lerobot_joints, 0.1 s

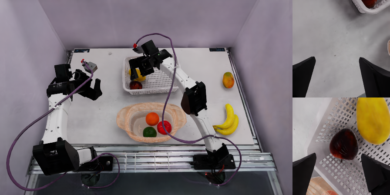R joints 33 144 144 -53 -22 10, 453 78 130, 26 62 -74, 58 -71 -40, 84. L joints 10 72 67 -46 30 29, 318 289 207, 62 -40 -67, -52 -85 3, 84. Camera -172 19 959, 50 1 -86, -1 -100 -2
{"right_j1.pos": 33.1, "right_j2.pos": 143.8, "right_j3.pos": 144.4, "right_j4.pos": -53.3, "right_j5.pos": -22.5, "right_j6.pos": 10.2, "right_grip.pos": 99, "left_j1.pos": 9.8, "left_j2.pos": 72.4, "left_j3.pos": 67.4, "left_j4.pos": -45.9, "left_j5.pos": 29.8, "left_j6.pos": 29.5, "left_grip.pos": 100}

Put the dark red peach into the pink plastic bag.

{"right_j1.pos": 33.0, "right_j2.pos": 143.6, "right_j3.pos": 144.4, "right_j4.pos": -54.0, "right_j5.pos": -23.1, "right_j6.pos": 10.5, "right_grip.pos": 100, "left_j1.pos": 12.4, "left_j2.pos": 73.8, "left_j3.pos": 69.3, "left_j4.pos": -44.4, "left_j5.pos": 29.6, "left_j6.pos": 28.6, "left_grip.pos": 100}
